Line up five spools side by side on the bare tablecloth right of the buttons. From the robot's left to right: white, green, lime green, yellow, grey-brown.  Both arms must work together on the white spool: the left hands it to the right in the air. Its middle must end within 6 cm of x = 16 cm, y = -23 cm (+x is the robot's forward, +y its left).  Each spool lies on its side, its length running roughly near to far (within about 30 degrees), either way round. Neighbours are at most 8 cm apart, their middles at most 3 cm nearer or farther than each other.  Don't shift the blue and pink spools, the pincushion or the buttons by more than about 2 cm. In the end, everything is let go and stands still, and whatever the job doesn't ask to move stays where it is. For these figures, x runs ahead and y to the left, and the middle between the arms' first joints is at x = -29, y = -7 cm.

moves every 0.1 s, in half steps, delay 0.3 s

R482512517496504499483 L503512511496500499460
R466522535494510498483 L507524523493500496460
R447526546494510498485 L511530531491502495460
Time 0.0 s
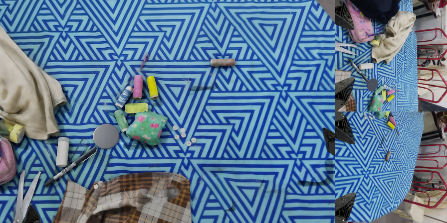C570 R587722332458559568586502551092e607710215 L424720287498558581600501502092e467710176

R445528547494510498493 L512530533491504495467
R444526549494510498500 L512530535491502495483
R445526547492510498500 L510532535491502495492
R442526549492510498500 L512532533492502493500
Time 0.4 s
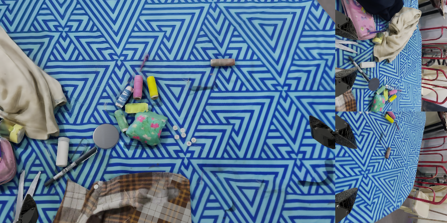C570 R581727339464563569590503544077e603713224 L426725291500562578600498502053e463711181

R444526549494510498500 L510532533490502493500
R444528549494512500500 L512532535489502494500
R447528548492512499500 L512530535491502495500
R445528547492512499500e457494554 L514532534491502495500
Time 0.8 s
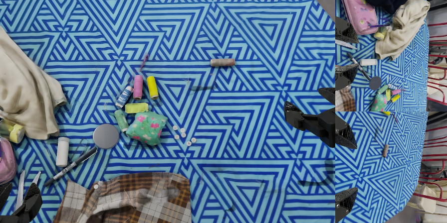C570 R571733348472567568593502536076e595715236 L428732298503567574600494501041e458712188

R447526548494512498500e478492554 L512532533491502495500
R453526548492512498500 L512532533491502495500
R455528548492512498500 L512532533492502493500
R455528548492512498500 L512532533490502493500
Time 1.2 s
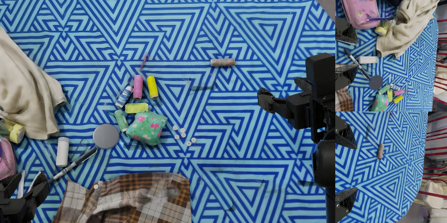C570 R561739358479571567596503528076e585714246 L430738304507572569600490501041e454712196

R455530548492512498500 L510532533489502494500
R453530548492512499500 L510532533491502495500
R450530545492512499500 L513532532491502495500
R470518528496506499500 L508520520495502496500
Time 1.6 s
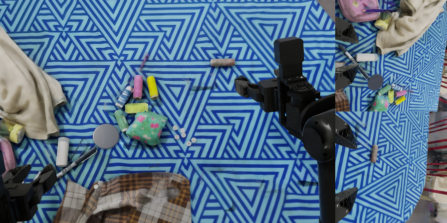C570 R551745367486575565598502519076e582712256 L432745310510576564599486500041e452712204

R473516525496504499500 L509516518495502496500
R476520528496508499500 L506520519495502496500
R468520527494506498500 L508520520495502496500
R479512514 L506512513
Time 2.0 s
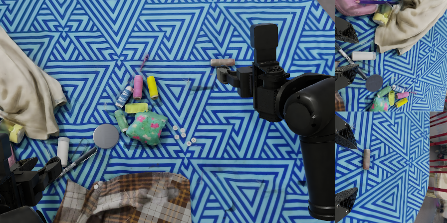C570 R544750374491578562599501512076e579708265 L433750315513579560599483500041e451711211

R485510514498504499500 L507510511497500497500
R487514515e510490520 L505510510
R486516510498502499500e513488523 L505512510496500499500
R496512511497502497500 L506510508
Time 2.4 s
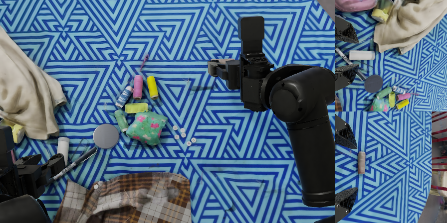C570 R540754379495579561600501508076e578705270 L434754318515581557598481500041e451710215

R495508509 L504506506
R493506510500504500500 L503506505499502497500
R493508508e515492518 L503506505
R492508506e522488522 L503506505
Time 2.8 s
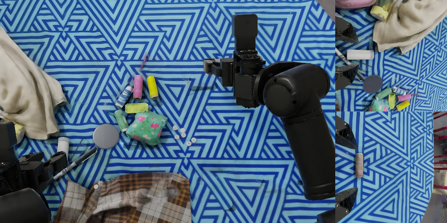C570 R538756381496580559600500506076e579704274 L435756319516582556598480501041e451710217

R500508506499500497500 L503506505498500499500
R498506506 L503504505
R499500504 L501500504
Re508494509
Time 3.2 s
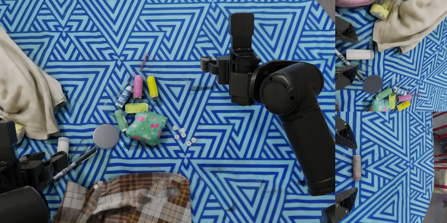C570 R536758382497581559600500504076e581702276 L435757320517582555598479500041e451710217

Re508496507
hold
hold
hold
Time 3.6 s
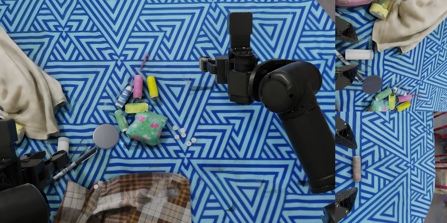C570 R536758382497581559600501504076e581701277 L435757320517582554598479500041e451710218

hold
R499524504 L508524501
R497546510 L514548502500502500500
R502552507 L515554501
R504542508e511488518 L508546502
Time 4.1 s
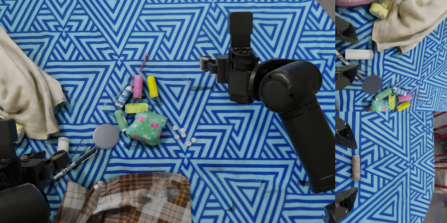C570 R536759383497581559600501504076e582701278 L436758321517582555598479500041e451710218

R504528508e515486519 L503530505
R506520506 L501522503
R501508503499500497485 L498510499500500500487
R501502503498500499485 L498504499500500500487
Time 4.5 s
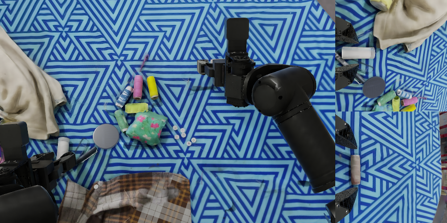C570 R535767384497581559600501504076e582700279 L438766322518582554598479499041e455711218

R499498502500500500475 L496502499500500500477
R498500499500500500482e518492510 L496502499500500500483
R498492499500500500488e522492511 L497492497500500500488
R506484502501500498489 L499484497500500500490
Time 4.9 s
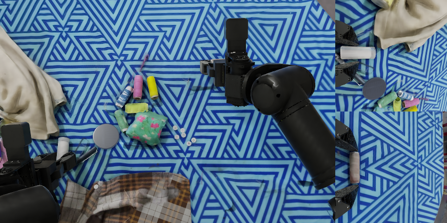C570 R536769385498581558600500504064e583699281 L439768322518582554598479499030e456712218

R500460500500500500489 L497460501502500501490
R497442501502500501489 L499442502502500501490e471490505
R496436505 L496434505e468486509
R497440503e518488514 L492438504
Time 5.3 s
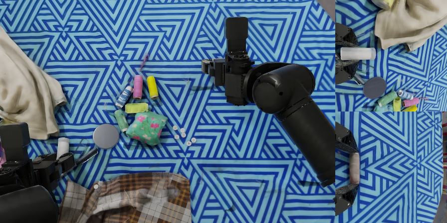C570 R536767385498581558600499504060e586698282 L439766321519582554598478499026e455711218

R497464501e517488514 L498464506
R501484504 L501486504e508502507
L508498502
hold
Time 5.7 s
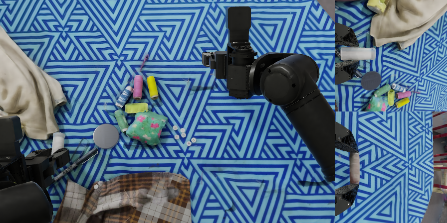C570 R536756385498581559600499504060e587697283 L438756321518582555598479499026e451710219

hold
Le494498494
Le494498494
Le494498494
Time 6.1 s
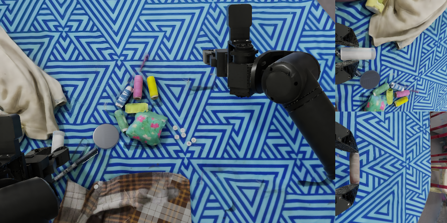C570 R536755385498581559600499504060e588696284 L438755322518582555598479499026e453710221

Le494498494
R516498490498484499490 L518492502501512503490
R531498481495468496490 L538484506501524503490
R549500480496464492490 L549478510503532505490
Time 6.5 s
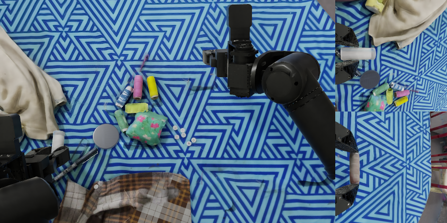C570 R536755385498581559600500504060e590696284 L438755322518582555598479499026e453710221

R543500478496464492490 L549478510504534506490
R541498477496464492490 L551480510505534504490
R543496478498462493490 L551482510503532503490e485492508
R545496479498462493490 L551484510503532505490e490492511
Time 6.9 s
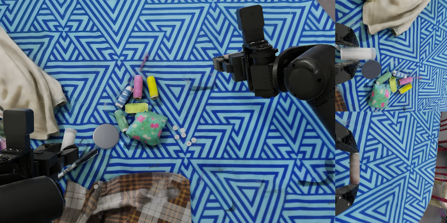C570 R542755381488583555597498525060e600694285 L446752323526582552597480483026e449708221

R547500477496462492490 L556488510504534506490
R545500477496462492490 L552490508504534506490
R545498477497464491490 L553490506503532503490
R545498479498464493490 L552490508503532503490
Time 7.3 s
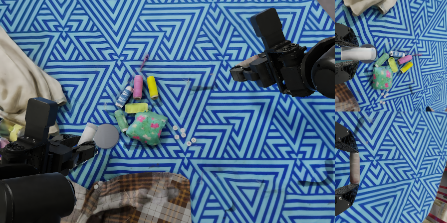C570 R549755377476585548586496550060e614687287 L457748325535581547590483461026e445706222

R543498478498462493490 L554492509503532503490
R548502476497462491490 L554492509503532505490
R543500476496462492490 L554494509503534505490
R545502477496464492490 L554494509503534503490
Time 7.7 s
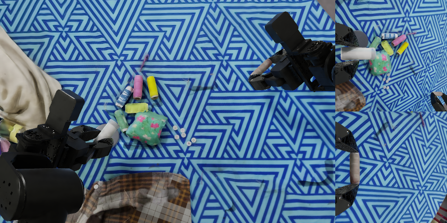C570 R557754372468587538570494572060e625677287 L467746326544581540579487441026e442704225

R547504477496464492490 L552496508503532503490
R543504476496462492490 L554496509503532503490
R547506477496464492490 L554498507503534503490
R551508479496464492490e518490489 L556498508503534503490
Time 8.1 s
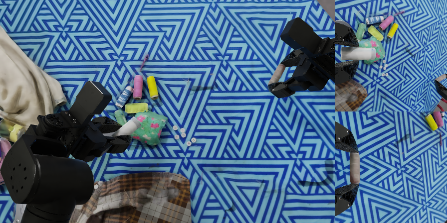C570 R565754367463589526547494588060e633669286 L478745328550581531564490424026e440701230

R551510479496464492490 L556498510503532505490
R547516477496466492490 L556498510503532503490
R550520476496466492490 L556498510505532504490
R547522479496464494490 L554502509503532503490
